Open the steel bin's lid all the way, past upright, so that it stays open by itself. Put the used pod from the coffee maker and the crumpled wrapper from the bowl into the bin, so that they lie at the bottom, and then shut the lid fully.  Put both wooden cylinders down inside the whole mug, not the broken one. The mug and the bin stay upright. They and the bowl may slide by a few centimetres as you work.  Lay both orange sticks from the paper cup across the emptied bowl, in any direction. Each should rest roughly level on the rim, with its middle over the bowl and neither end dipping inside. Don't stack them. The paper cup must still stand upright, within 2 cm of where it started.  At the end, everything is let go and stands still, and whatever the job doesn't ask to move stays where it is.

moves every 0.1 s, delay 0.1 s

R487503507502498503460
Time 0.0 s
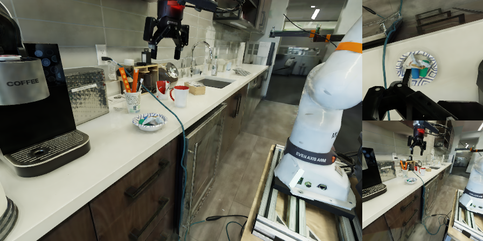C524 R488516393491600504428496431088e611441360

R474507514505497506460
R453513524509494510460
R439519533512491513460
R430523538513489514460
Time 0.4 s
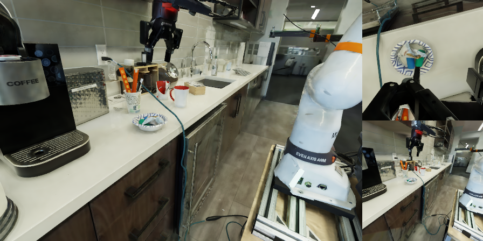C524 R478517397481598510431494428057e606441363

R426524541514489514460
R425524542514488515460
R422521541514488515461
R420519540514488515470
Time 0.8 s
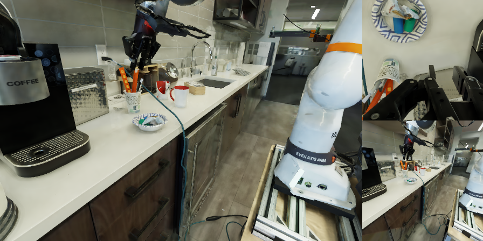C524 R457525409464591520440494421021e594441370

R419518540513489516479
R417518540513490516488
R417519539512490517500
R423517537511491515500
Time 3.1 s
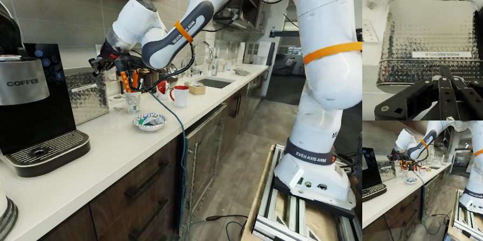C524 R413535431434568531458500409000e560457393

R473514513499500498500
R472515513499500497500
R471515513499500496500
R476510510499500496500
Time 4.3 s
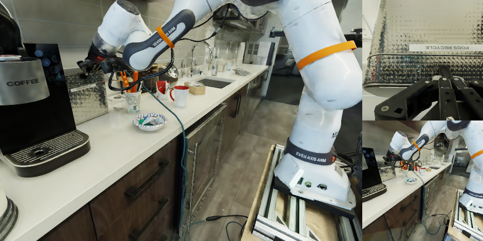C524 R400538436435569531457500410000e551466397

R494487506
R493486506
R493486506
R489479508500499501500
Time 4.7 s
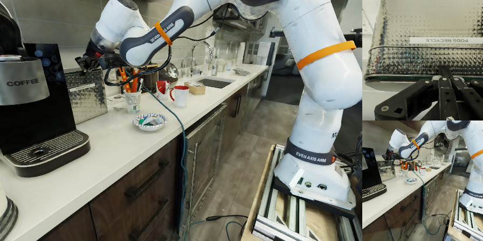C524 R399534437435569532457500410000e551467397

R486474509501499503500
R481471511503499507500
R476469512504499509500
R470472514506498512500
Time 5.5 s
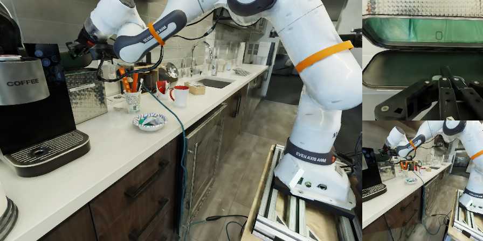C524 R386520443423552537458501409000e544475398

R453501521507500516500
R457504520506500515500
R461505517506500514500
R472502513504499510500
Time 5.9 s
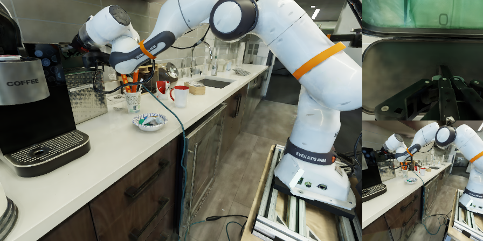C524 R375522448417540539457500410000e536488398

R482498511503500507500
R491495510501500505500
R496493510501500504500
R499494510
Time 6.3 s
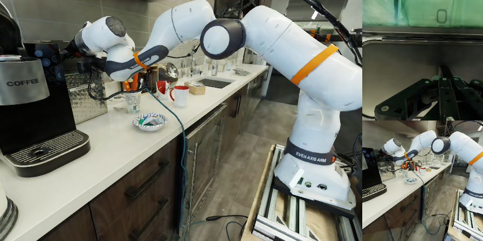C524 R370522448415536539458501409000e532497399

R501496510
R502498509
R502500507
R501501504
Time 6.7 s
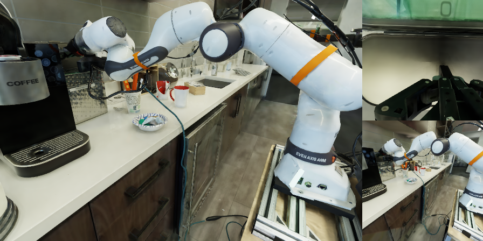C524 R370521450415534540458501409000e532499399

R501501501
hold
hold
hold
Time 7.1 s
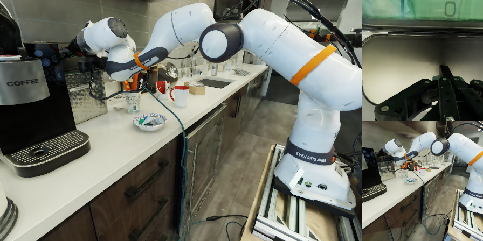C524 R370521451414533540458500409000e532499400

R514497492497500495540
R528493485495500491540
R551486475492501484540
R572480466490501478540
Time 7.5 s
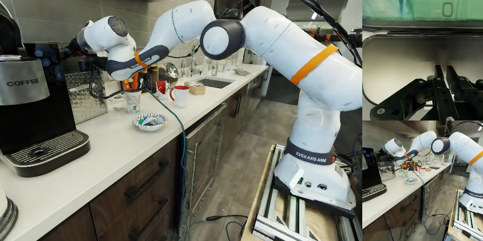C524 R372520449415536538458498409021e536491399

R588479456490500472540
R600490443490498467540
R601514425491495464532
R598533412492492464524
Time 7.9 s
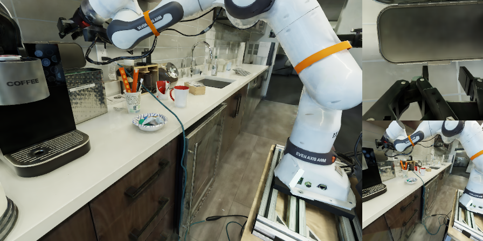C524 R388499442422552535456494411055e549469397

R587533405494490468515
R576514407496489474507
R568498411498490478500
R563489412499490480500
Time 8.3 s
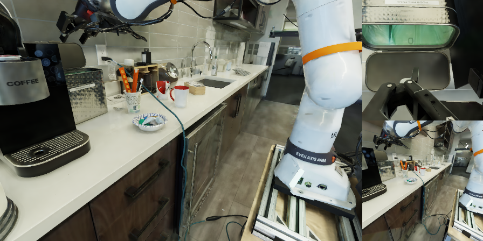C524 R405504415434572522464495407070e563454389

R558487414500490481500
R554487415500490482500
R541491417500490484500
R529494418501491485500
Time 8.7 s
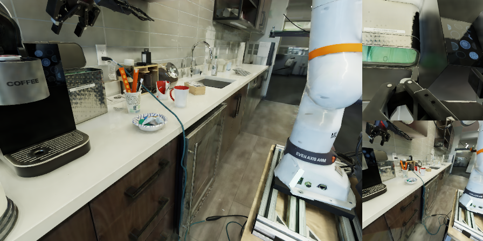C524 R416498389444581514472496404070e570448381

R508501421501492487500
R489504423501493490500
R473507432501496492500
R463510440501497494500
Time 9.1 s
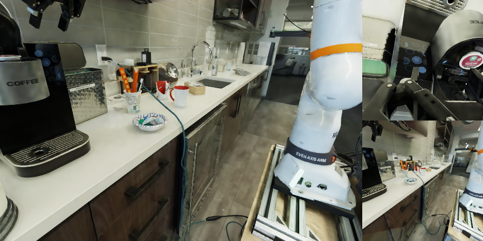C524 R417497364450586509479498402070e567450377

R464511455501498495500
R468509467501499496500
R479505484501500497500
R489500494502501497500
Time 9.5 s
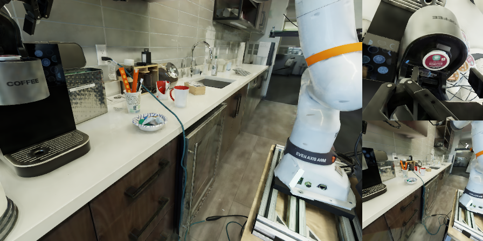C524 R407501351452588506482497402070e556456376

R497498501503501498500
R501496503504501498500
R504497502504501498500
R505498501504501498500
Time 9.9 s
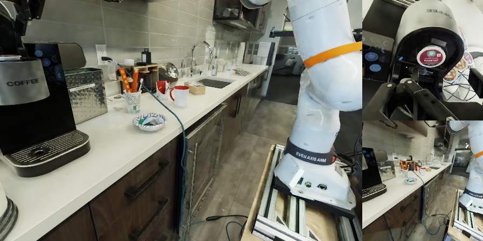C524 R405501351453588506481497402070e553459375

R504499500503500498500
R502500500
hold
hold
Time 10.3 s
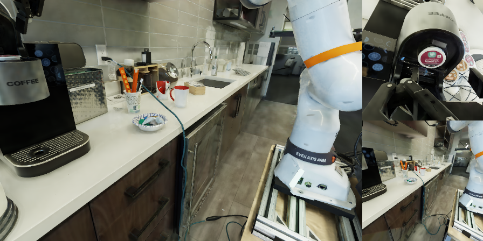C524 R407500351454588509481500402070e552459375

hold
hold
hold
hold
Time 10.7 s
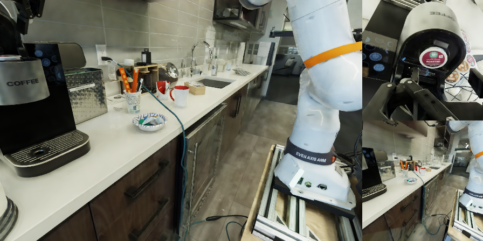C524 R406501352454589509481500402070e552460375

hold
R494508503
R488517507
R483523509
R480526509
R480522505
R482518502
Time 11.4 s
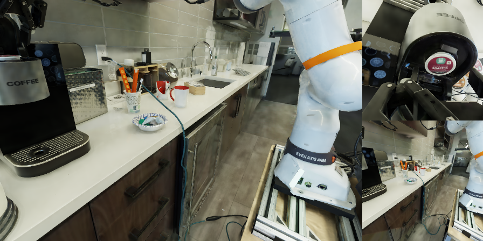C524 R403508355456589510480501402070e549462376

R484513500499499503500
R485511500499499503500
R488506500499499503500
R491502499499499503500
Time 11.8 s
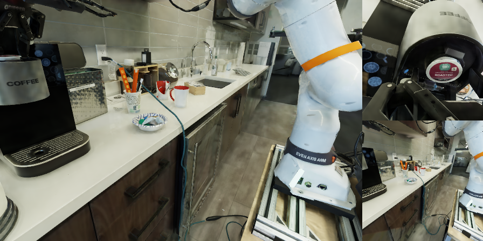C524 R400513355457590510480501402070e546465376

R493499499499499503500
R494497499500499503500
R494497499500499503500
R494498499500499503500
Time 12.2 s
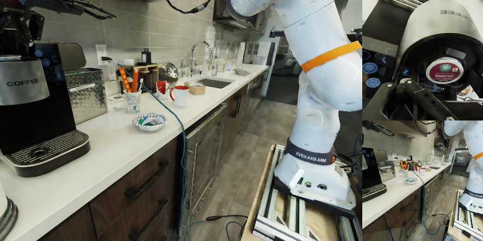C524 R400513355456589510480501402070e546466376

R496499499
R497500500
hold
hold
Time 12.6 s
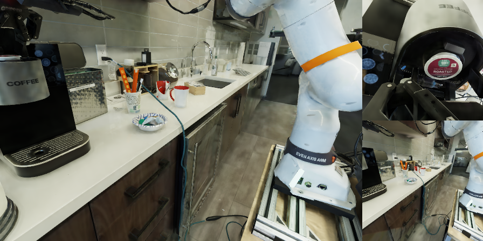C524 R398513355454588509481500402070e546466376

hold
hold
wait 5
R502501500500500500460
R502501500500500500460
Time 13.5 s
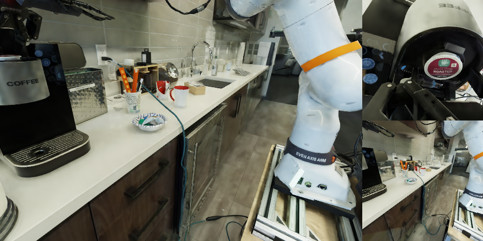C524 R398513355454588509481500402067e545466376

R501500500500500500460
R501499501500500500460
R501499501500500500460
R502499501500500500460
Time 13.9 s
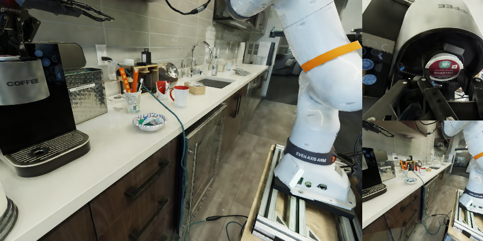C524 R398513355454588509481500402043e546466376

R502499501500500500460
R502499501500500500460
R502499501
R502499501
R502499501
hold
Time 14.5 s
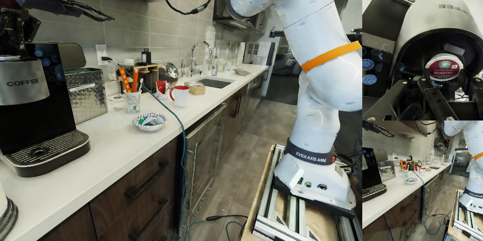C524 R398513355454588509481500402043e546466376

hold
hold
hold
hold
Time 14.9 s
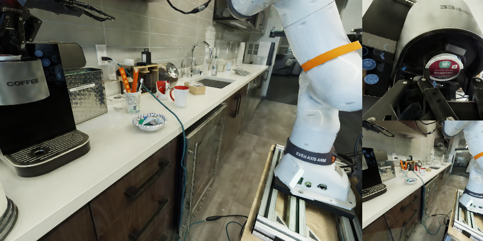C524 R399513355454588509481500402043e546465376

hold
R500488499
R501476499
R502464499
R504457499
R514464499499500497490
R522473502499500497490
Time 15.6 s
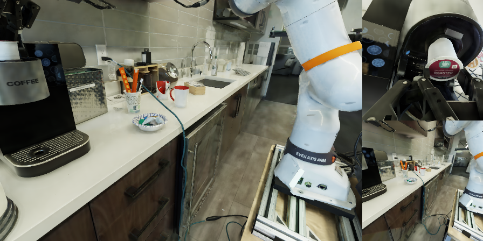C524 R399502356451587510480500402043e549463376

R538486514499501497490
R553494527499501497490
R557502548500504499490
R556505564501506502490
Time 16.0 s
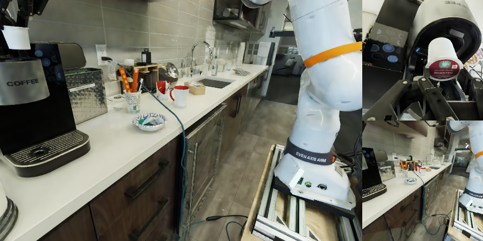C524 R408497362452587509479499402043e557456377

R547511572502507503490
R538515574502507504490
R521519572503507505490
R506521569502507505490
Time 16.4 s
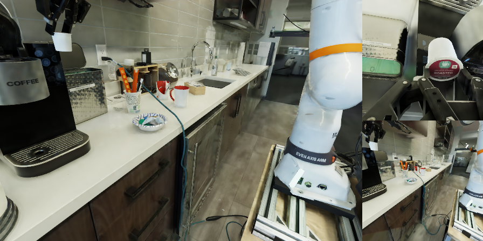C524 R419500387450585516471500404043e570448380

R488523565502506506490
R474524564502505506490
R462525564502504507490
R454528564502504507490
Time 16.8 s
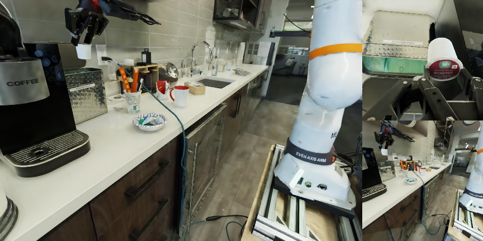C524 R417508409447582522463501407043e570449384

R450525558501504507490
R450522553501505506490
R455515540500504505490
R460510529500503505490
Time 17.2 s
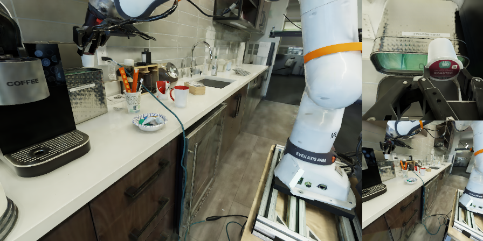C524 R409516427444579526459501409043e562455391

R468504515500502504490
R474500505500501503490
R479498499
R482497496
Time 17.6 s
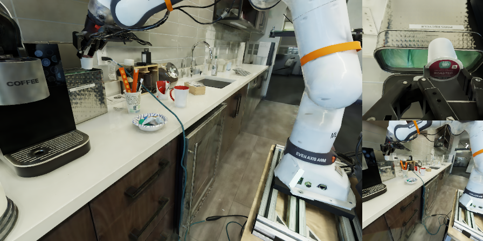C524 R405517432443577527458500409043e558459394

R484498496
R485500496
R486500498
R489498500
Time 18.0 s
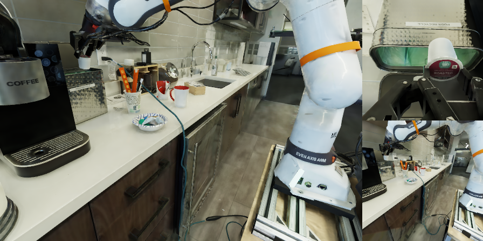C524 R403518430442577526459500409043e556460394

R494496503
R498495503
R502496502
R504498501
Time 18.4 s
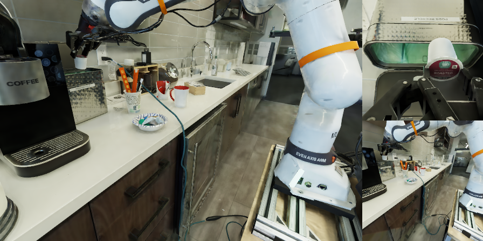C524 R400517431441576527458499409043e555462394

R504500499
R504501499
R503500499
R503500499
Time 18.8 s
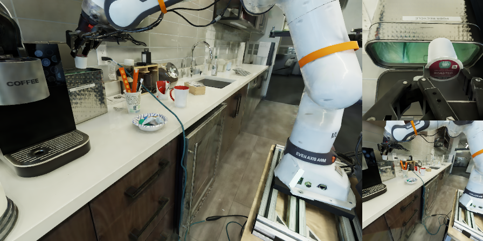C524 R400517431442577527458499409043e554462394

R503500499
R503500499
R503500499
R503500499
R503500499
R503500499
R490502505
R478504511500501499490
R463505517
R449506522
R444514523
